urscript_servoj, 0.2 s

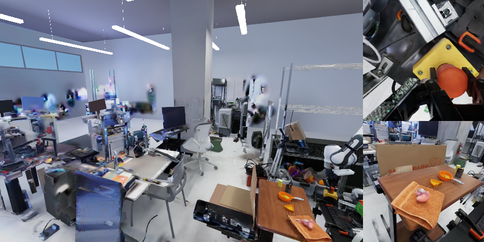R joints -11 -3 -27 -160 2 147 12, 269 -189 86, -11 15 -98, 78 63 1, 38. Camera 747 1379 888, 46 -86 -22, -88 -47 0
servoj([-0.1851, -0.0604, -0.4709, -2.7947, 0.0321, 2.5738, 0.2046])
rq_move(146)

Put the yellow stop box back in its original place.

servoj([-0.1827, 0.0148, -0.4716, -2.7720, 0.0764, 2.6195, 0.1591])
rq_move(255)
